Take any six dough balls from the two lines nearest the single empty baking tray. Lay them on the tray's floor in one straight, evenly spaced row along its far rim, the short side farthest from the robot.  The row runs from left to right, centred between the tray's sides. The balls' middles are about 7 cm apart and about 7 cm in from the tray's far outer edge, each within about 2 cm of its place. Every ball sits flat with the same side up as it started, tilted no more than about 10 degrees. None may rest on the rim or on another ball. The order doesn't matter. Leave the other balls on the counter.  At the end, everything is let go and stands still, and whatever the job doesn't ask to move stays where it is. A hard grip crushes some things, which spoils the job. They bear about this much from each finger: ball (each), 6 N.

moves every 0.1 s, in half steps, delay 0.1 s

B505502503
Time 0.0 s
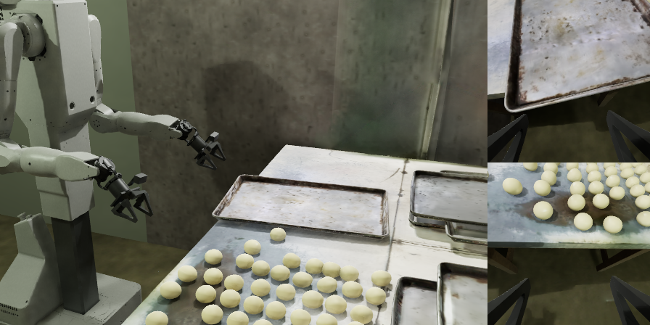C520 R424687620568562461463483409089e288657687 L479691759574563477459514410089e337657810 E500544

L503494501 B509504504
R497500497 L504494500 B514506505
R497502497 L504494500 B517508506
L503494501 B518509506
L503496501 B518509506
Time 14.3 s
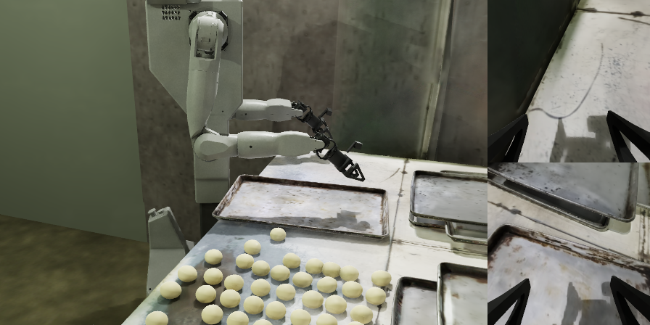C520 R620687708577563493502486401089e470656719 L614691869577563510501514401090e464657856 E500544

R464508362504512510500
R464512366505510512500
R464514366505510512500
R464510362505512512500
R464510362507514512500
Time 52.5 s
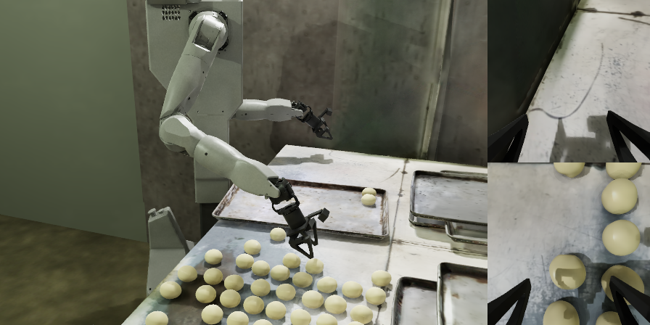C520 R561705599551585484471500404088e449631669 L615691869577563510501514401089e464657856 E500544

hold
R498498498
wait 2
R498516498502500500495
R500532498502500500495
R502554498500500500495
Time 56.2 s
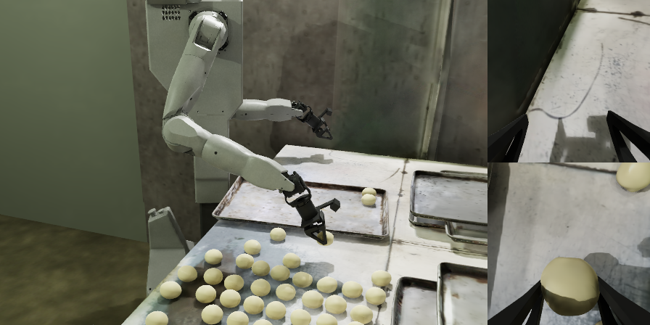C520 R574706622551586495490501401055e452631668 L615691869577563510501514401089e464657856 E500544

R587478610500454496500e548472458
R590474608498452496500e560470456
R590474606498452496500
R592474608498452494500
R593476612500452496500
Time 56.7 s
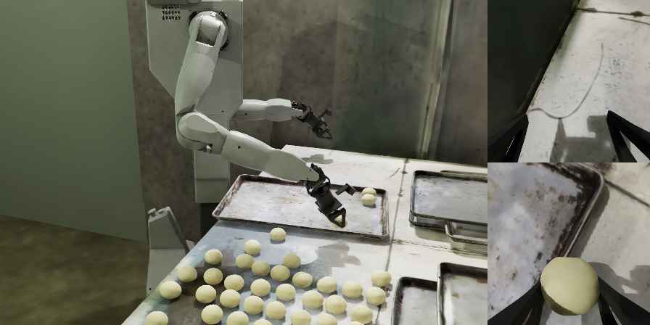C520 R592706653549586517531501405055e464627662 L615691869577563510501514401089e464657856 E500544

R584478596500458496500
R563480561498470496500
R563478563498472496500
R550482550500480498500
R553484560500478498500
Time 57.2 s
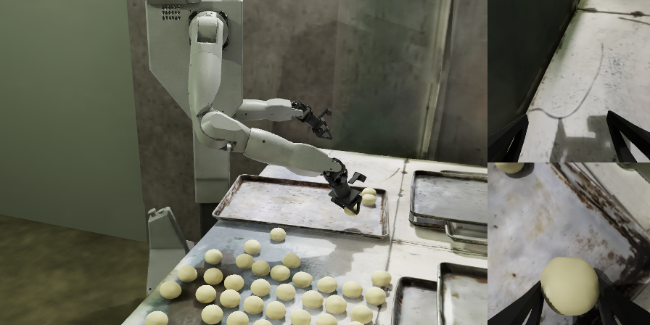C520 R607705675541586531559501419055e480626661 L615691869577563510501514401089e464657856 E500544

R546486550500480496500
R553488566502478496500
R546486554502484498500
R555486566502482498500
R546486556502484498500
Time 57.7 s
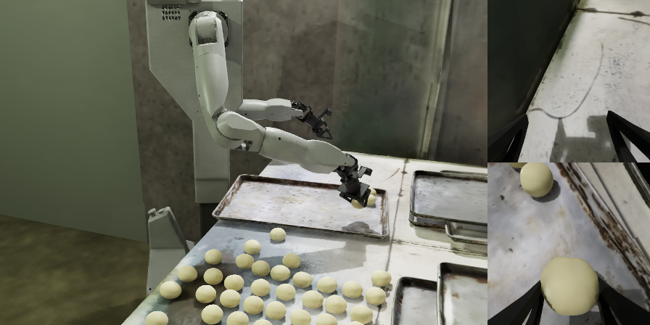C520 R616705689535586538572501431055e493628666 L615691869577563510501514401089e464657856 E500544

R561498575500488496500
R572512601500488498500
R562538595502492498500
R545554574506496498500
R525556531
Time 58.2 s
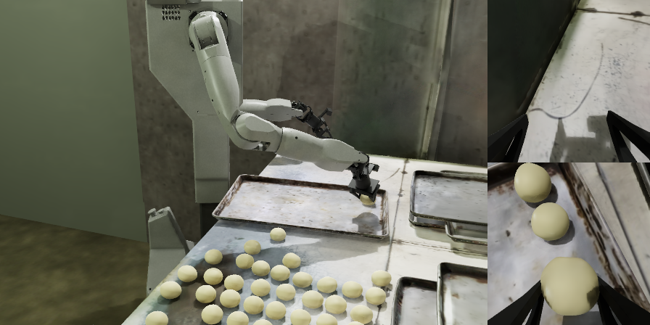C520 R629709709532585542579500439055e507632677 L615691869577563510501514401089e464657856 E500544

R508552498
R502532492
R500518496
R500508500
hold
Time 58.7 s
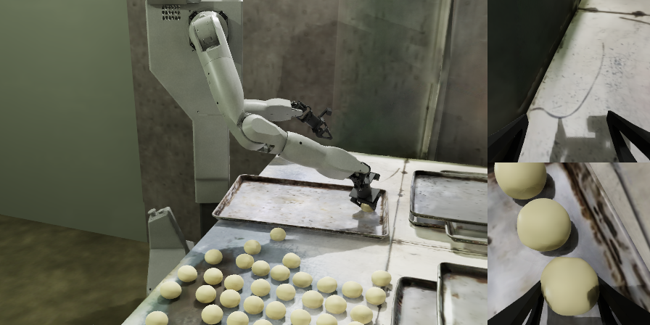C520 R630719711531585542579501439055e511634684 L614691869577563510501514401089e464657856 E500544

hold
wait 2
R502496498500500500534
R502492498500500500534
R502468498500500500521
R500448498
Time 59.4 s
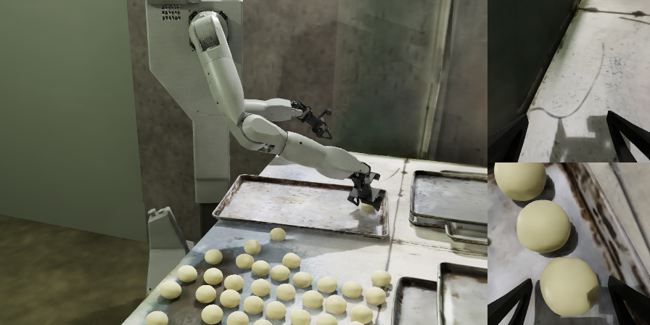C520 R630719711532585542579501439086e511634683 L614691869577563510501514401089e464657856 E500544

R487420481500502500500
R472408461500506500500
R453432436500514500500
R443480437498516504500
R419500424498524506500
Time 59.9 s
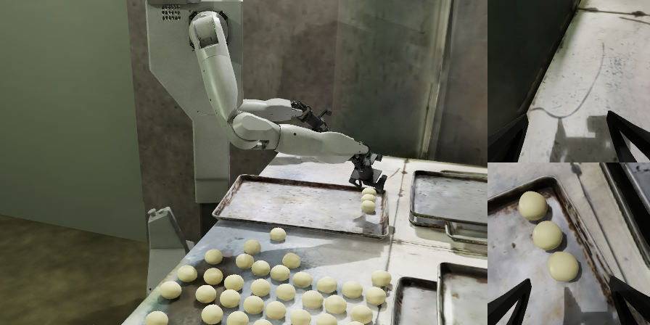C520 R629698704537583540575498434087e503630673 L614691869577563510501514401089e464657856 E500544

R404500414502534504500
R391496391502544502500e364496458
R376502362500556504500e347498467
R359506345500564504500e331504480
R343510337500574506500e316510500
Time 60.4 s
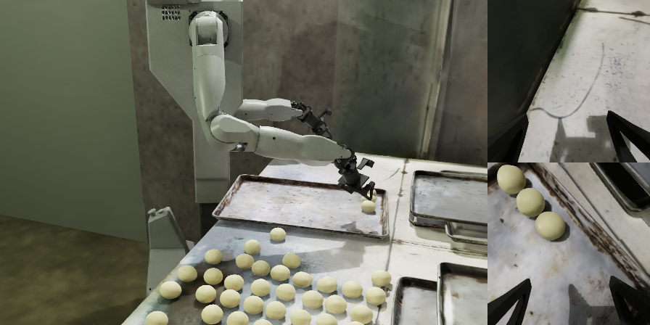C520 R616697687545584531558499419087e485630667 L614691869577563510501514401089e464657856 E500544

R328510320500584506500e307516517
R315510303500594506500e300522537
R299512291502600506500e299528557
R286514276502604508500e305530571
R276514270502606508500e316530584
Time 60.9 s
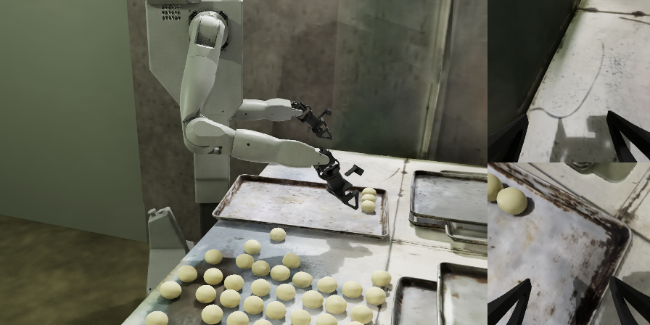C520 R601696667554583515527500404087e465633669 L614691869577563510501514401089e464657856 E500544

R270516269502604508500e334526587
R272518279502598508500e356522584
R285522302502584508500e383512569
R313522337504566508500e414502548
R371528398504532506500
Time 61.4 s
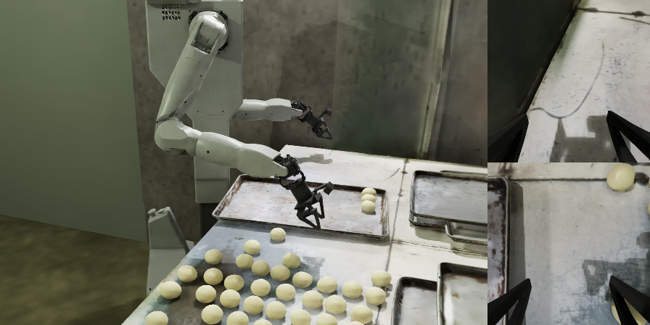C520 R564696623552583479464499407087e441637681 L614691869577563510501514401089e464657856 E500544

R423528440506508502500
R458514448
R464518448e482464459
R479526475e489470464
R484526491
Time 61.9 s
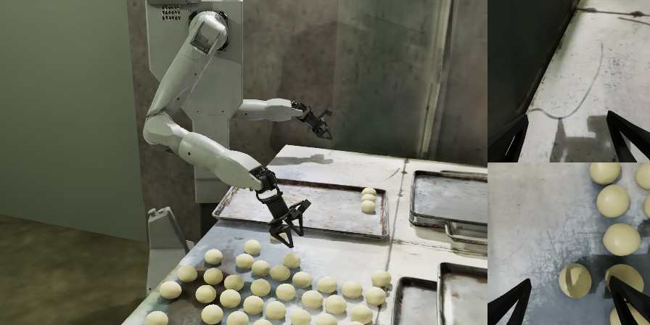C520 R548702607549584476454501411087e433633679 L615691869577563510501514401089e464657856 E500544

R492514494
R498506502
hold
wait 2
R502502502500494500500
R502506502500488500500
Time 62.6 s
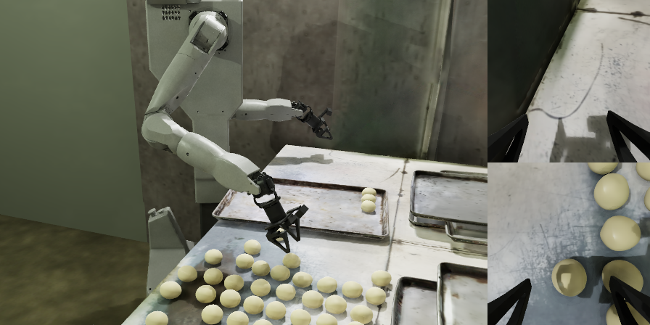C520 R546705606548584476455501411087e432631676 L615691869577563510501514401089e464657856 E500544

R500512500500478502500
R494516496500472502500
R490518494498460502500e499438432
R492518492498452502500e509436428
R492518490496448504500
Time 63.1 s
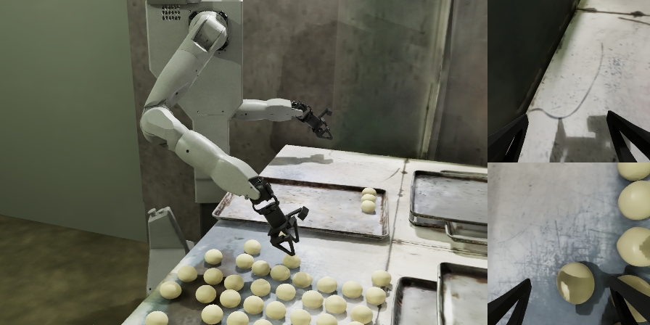C520 R547709609554584491479503402087e432623667 L615691869577563510501514401089e464657856 E500544

R495516486496450504500
R498514492498454502500
R498516492498460502500
R500514490498474502500
R502518494498488502500
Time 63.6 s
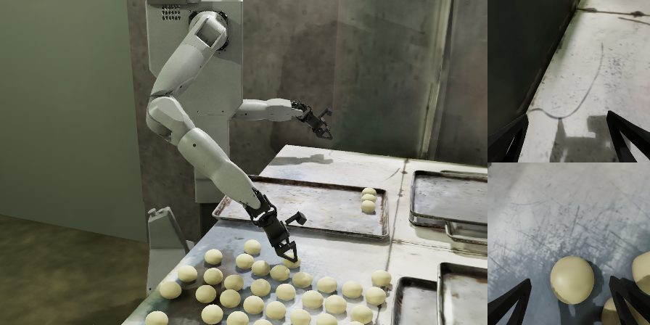C520 R544714608552585510519501402087e438613655 L615691869577563510501514401089e464657856 E500544

R508508496e512512505
R506502500e504510506
hold
hold
R498508500502500500495
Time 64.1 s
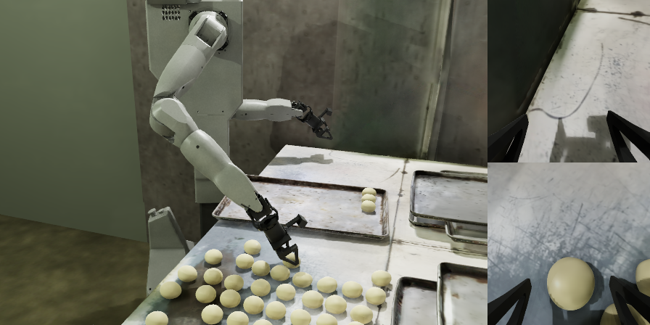C520 R545716608551585512523500403087e441614655 L615691869577563510501514401089e464657856 E500544

R498516500502500500495
R500518500500500500495
R502518504500498500495
R502514502500498500495
R502510500500500500495
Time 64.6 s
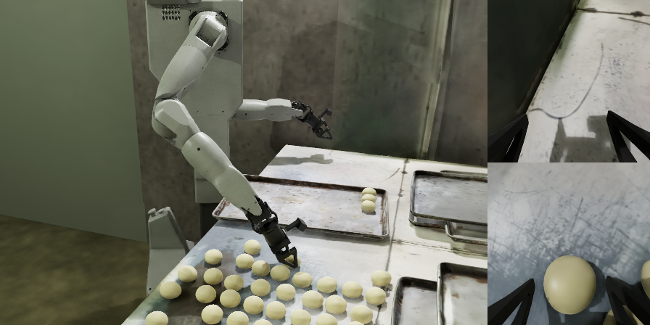C520 R545719607551585512523500403078e443615655 L615691869577563510501514401089e464657856 E500544

R502506502500500498495
R500506502500500500495
R498506502500500500495
R500504502500500500495
R500502502500500500495
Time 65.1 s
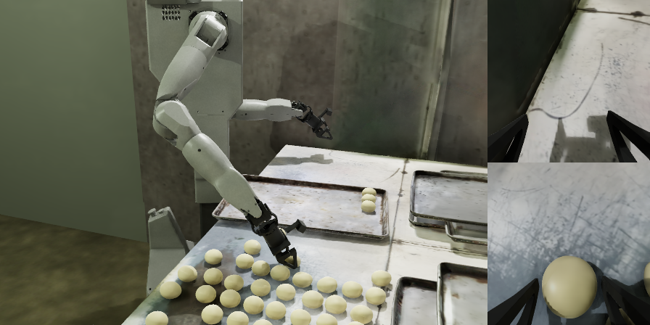C520 R545720607551585512523500403068e443616656 L615691869577563510501514401089e464657856 E500544

R500502502500500500495
R500502502500500500495
R500500500500500500495
R500500500500500500495
hold
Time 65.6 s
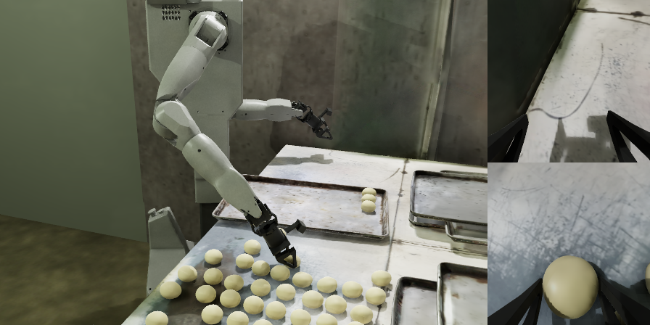C520 R545721607551585512523500403059e443616656 L615691869577563510501514401089e464657856 E500544

hold
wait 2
R500500500500500500494
R500500500500500500494
hold
hold
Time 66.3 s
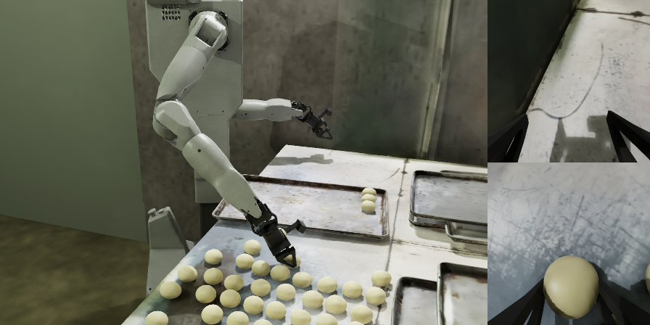C520 R545721607551585512523500403053e443616656 L615691869577563510501514401089e464657856 E500544

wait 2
R500490500
R502482500
R502456502
R500436502
R523430525500496500500
R548436552500492502500
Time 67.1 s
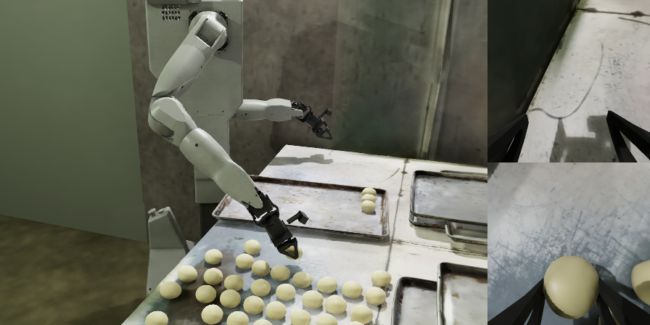C520 R546711608552585512522500403053e440613654 L615691869577563510501514401089e464657856 E500544

R572458585500484500500
R594470596500480498500e534516499
R600484596500478498500e554524500
R608484599502476496500
R600490594500474498500
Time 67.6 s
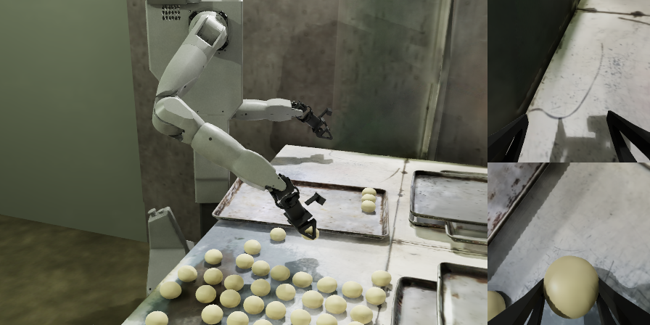C520 R563706629548586520536501407053e445612653 L615691869577563510501514401089e464657856 E500544

R570482549498484496500
R570476543500486494500
R551486532500488498500
R548500552500484502500
R548492540500488498500
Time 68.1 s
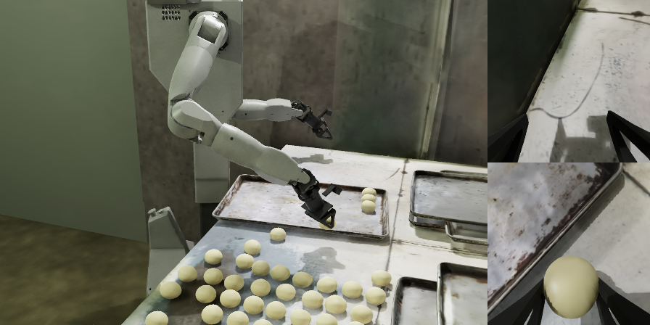C520 R579705645545585527551501414053e457615652 L614691869577563510501514401089e464657856 E500544

R560488547500486498500
R552486536500488498500
R560488549500484498500
R552490540500488498500
R560490549500486498500
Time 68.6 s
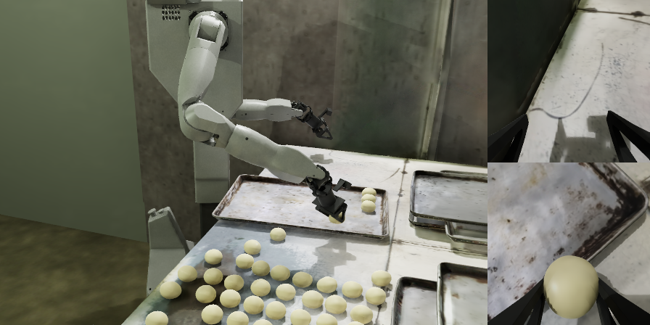C520 R590705656541585533561501421053e468618653 L614691869577563510501514401089e464657856 E500544

R554488542500488498500
R562488551500486496500
R552490544502488498500
R560490551502488498500
R552490544500490498500
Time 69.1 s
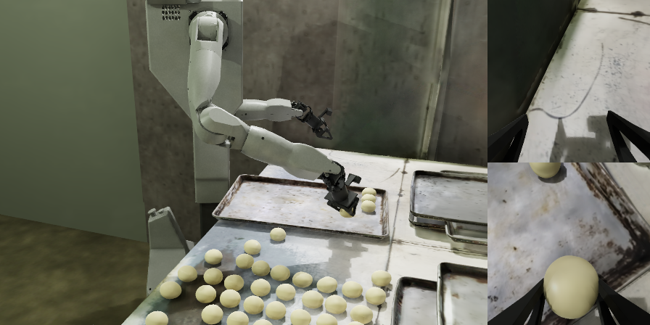C520 R601704668536586537570501428053e479621656 L615691869577563510501514401089e464657856 E500544

R564490553500488496500
R550492546502490498500
R562492555502490498500
R550492546502490498500
R566502555500492496500
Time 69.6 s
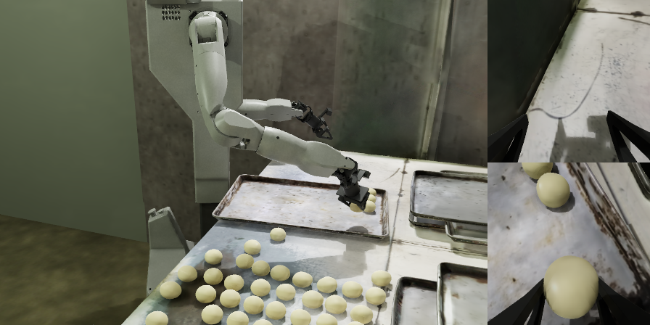C520 R613704680533586540576501435053e491625663 L615691869577563510501514401089e464657856 E500544

R550504544
R562512559502496498500
R544508546
R535534531
R531552531
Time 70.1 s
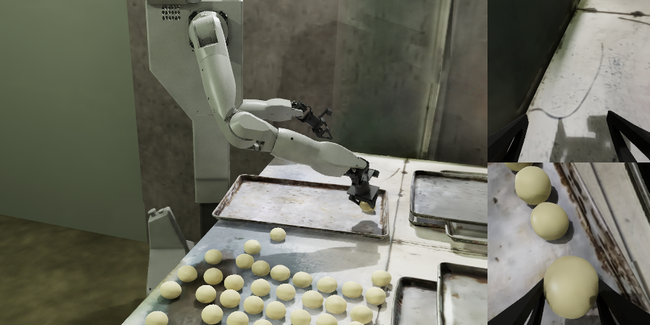C520 R624708691532585542579501439052e503629672 L615691869577563510501514401089e464657856 E500544

R517562513
R505552512
R502530506
R506514498
R508502494
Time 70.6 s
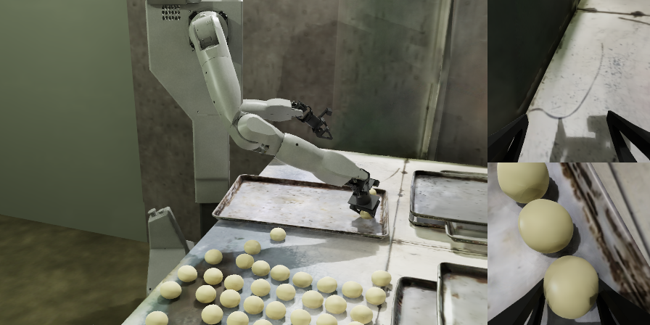C520 R626720695531585543579501439053e509633679 L615691869577563510501514401089e464657856 E500544

R504502498
hold
hold
R500498498500500500536
R500492498500500500536
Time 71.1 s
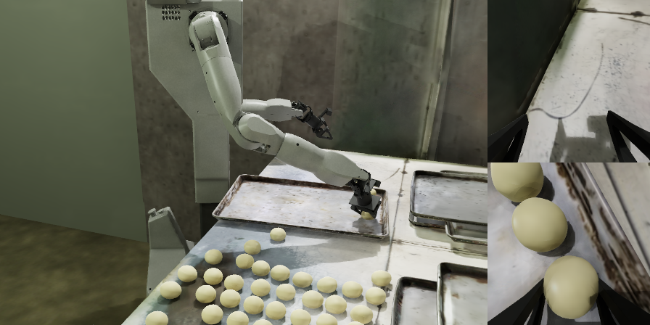C520 R627720694532585542579501439059e509632679 L615691869577563510501514401089e464657856 E500544

R500470500500500500524
R498450500500500500505
R485422487500502500500
R467408475500504502500
R440440463500510502500
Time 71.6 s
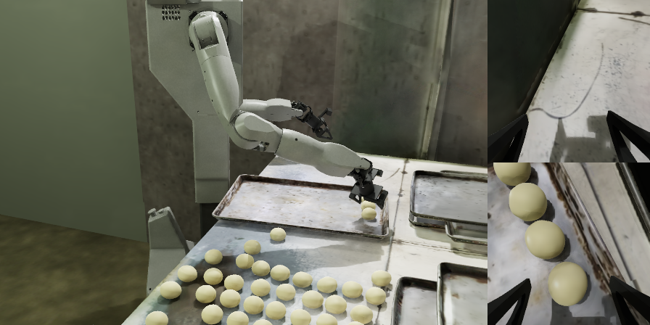C520 R628706694534584542578499438088e505630674 L614691869577563510501514401089e464657856 E500544

R430476461500514502500
R420500462500516504500
R417504474500514506500
R425502473500514504500
R429500469500516504500
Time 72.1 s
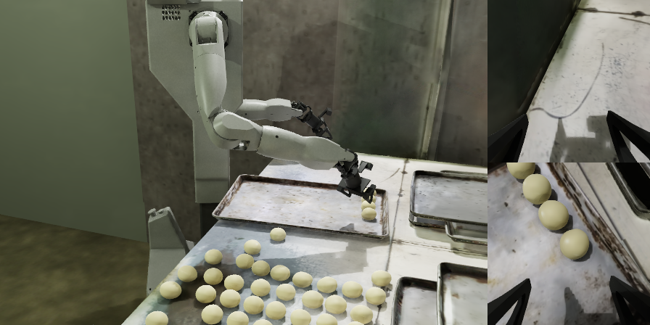C520 R614699685539584537570499428088e487627664 L614691869577563510501514401089e464657856 E500544

R430504465500518504500
R423508469500518504500
R396512457502528504500
R372512444502540504500
R349512429502550504500e333506525
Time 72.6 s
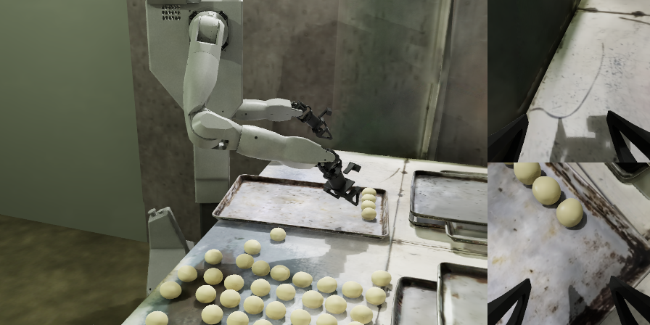C520 R600697676545584529556499417088e470626660 L614691869577563510501514401089e464657856 E500544

R324512418502560504500e310510546
R298514405502570504500e289510567
R277514392502578504500e276510588
R257512379502584506500e267506608
R240510366502588506500e266502628
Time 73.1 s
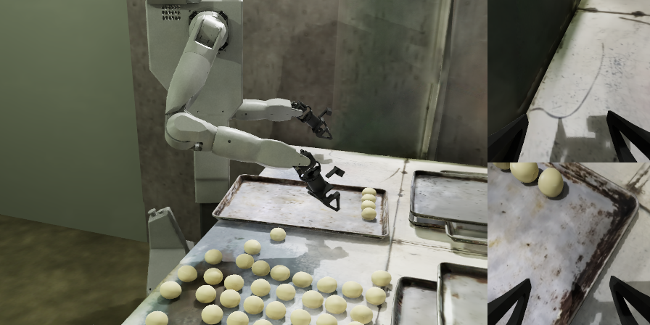C520 R583697666553583518533499406088e449628666 L614691869577563510501514401089e464657856 E500544

R226510360502590506500e271496640
R216510355502590508500e283492650
R214510357500584508500e301482649
R218508361500578508500e321478646
R237510374500562506500e348468623
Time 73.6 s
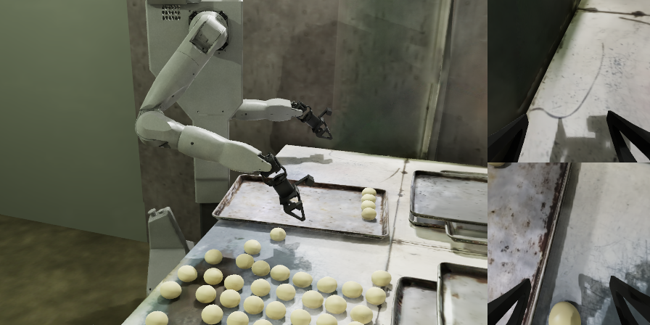C520 R553698648556583498495501400088e422629682 L614691869577563510501514401089e464657856 E500544

R261514389500546506500e373462598
R310526417500530506500e411468572
R372538454502514504500e450482546
R446540492
R500522504
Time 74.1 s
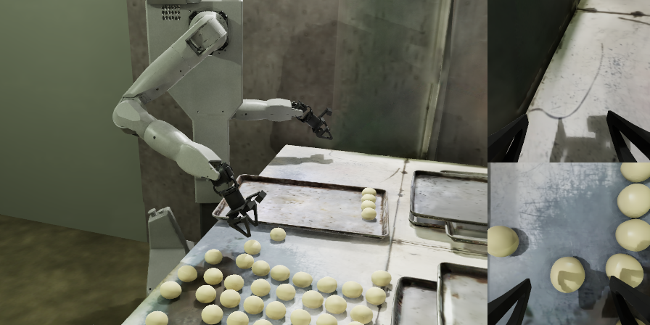C520 R512704629549585483469499405088e402624698 L615691869577563510501514401089e464657856 E500544

R514506505
R510500504e510514510
Re506510510
hold
hold
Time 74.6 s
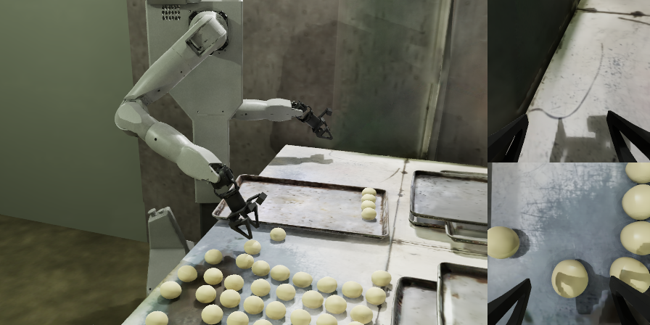C520 R514705629551584484471499404088e404626700 L615691869577563510501514401089e464657856 E500544

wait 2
R500516502502500500495
R498532502502498500495
R498552500500500500495
R502560502500500500495e531534523
R504552500500500500495e533538527
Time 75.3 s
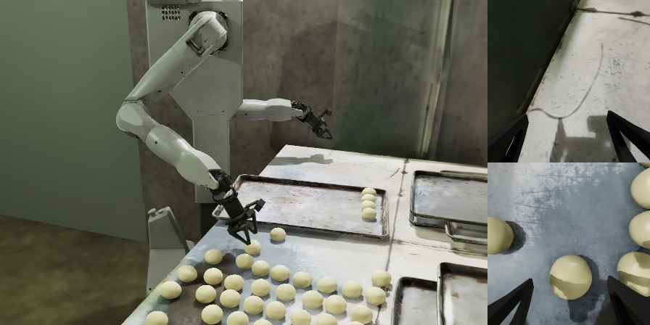C520 R513712629550585485471500404081e405628701 L615691869577563510501514401089e464657856 E500544

R506544504500500498495
R504528500500500498495
R502516498500500500495
R500506498498500500495e510510510
R502502498498498500495e508510510
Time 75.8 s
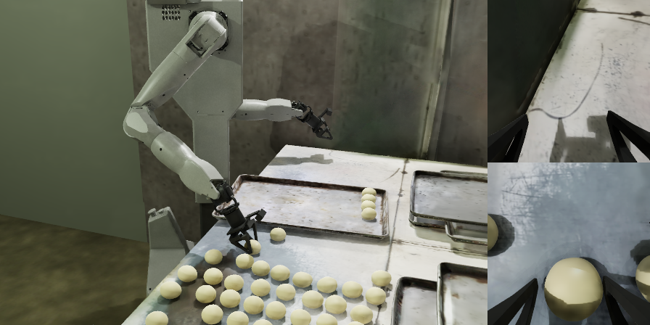C520 R513721630550585485471501404071e410633704 L615691869577563510501514401089e464657856 E500544

R502500498500500498495
R504500500500500498495
R502500500498500500495
hold
hold
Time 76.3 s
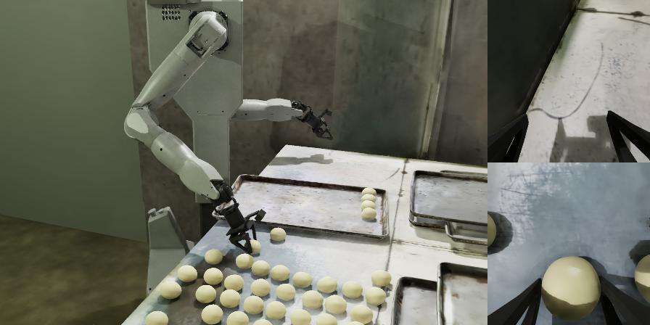C520 R513721630550585485471500404062e411634705 L615691869577563510501514401089e464657856 E500544

hold
hold
R502500498500500500492
R500500498500500500492
hold
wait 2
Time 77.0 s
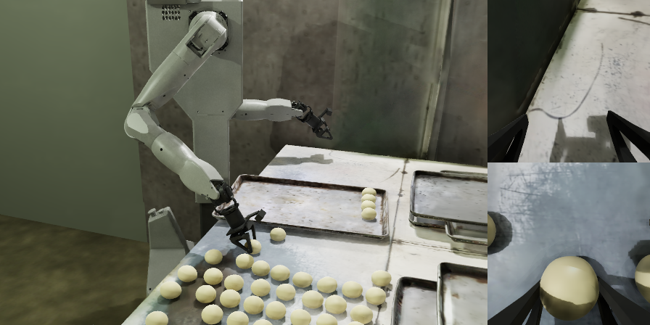C520 R513721630550585485471500404055e410634705 L615691869577563510501514401089e464657856 E500544

hold
R500490500
R500480500
R500456500
R504436502
R535428516500494500500e498500504
R565434531502488500500e516510495
R604456548502476498500
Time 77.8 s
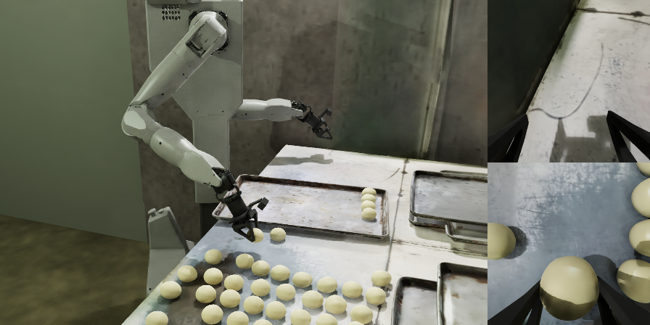C520 R516709630549586485473499404055e410632703 L615691869577563510501514401089e464657856 E500544

R632472558502464496500
R636482550498458498500
R632484542498456498500
R628488539498454498500
R630490543498450500500
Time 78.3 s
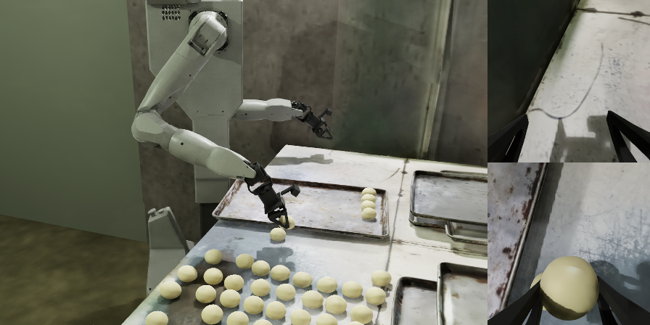C520 R546704645553585504504502400055e422634689 L615691869577563510501514401089e464657856 E500544

R636488544496448500500
R642486544496446498500e626484405
R640484544498448498500e632484417
R605482524498464498500e600488444
R593482520498468498500e594488456
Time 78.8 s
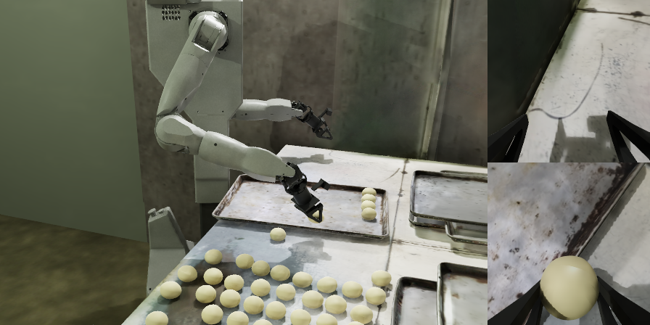C520 R573704658547585524543502410055e445631671 L615691869577563510501514401089e464657856 E500544

R572488513498476498500
R567492519498478498500
R563490517498480498500
R567494523500478500500
R569488517500480498500
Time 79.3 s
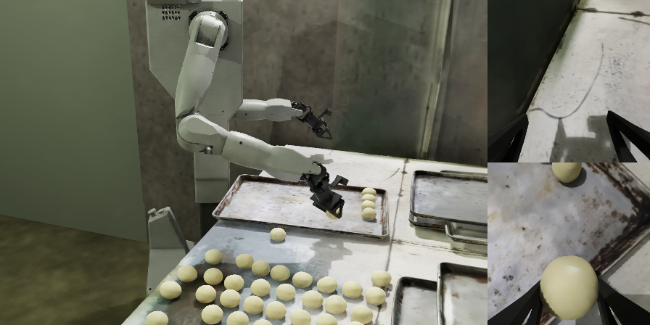C520 R589704664540585534562502421055e464630664 L615691869577563510501514401089e464657856 E500544

R575486515498482498500
R573486519498482498500
R573488523500482498500
R569490521500484498500
R573498521500488498500
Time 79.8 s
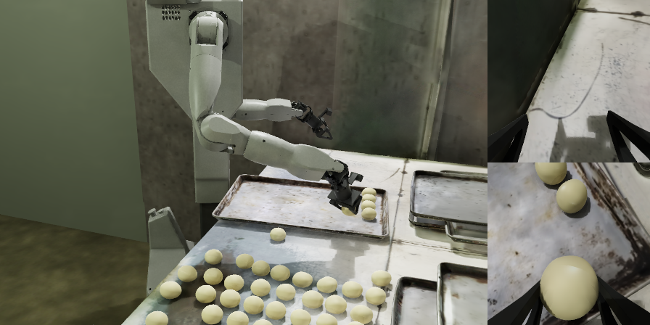C520 R604704670534585539574501433055e482630665 L615691869577563510501514401089e464657856 E500544

R571502521500492498500
R571510531502494498500
R565510531502494498500
R553532524
R543556520
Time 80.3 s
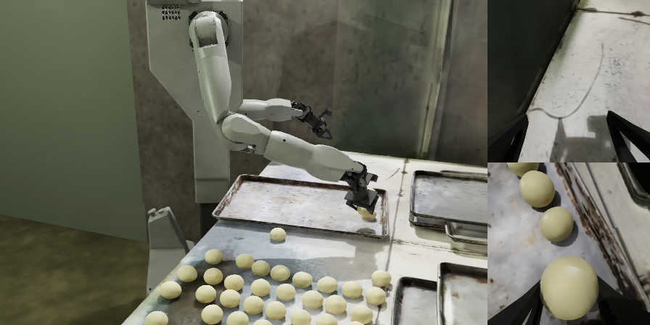C520 R620707675532585541579500438055e499631672 L615691869577563510501514401089e464657856 E500544

R522562511
R510552510
R504530506
R500522496
R504504498
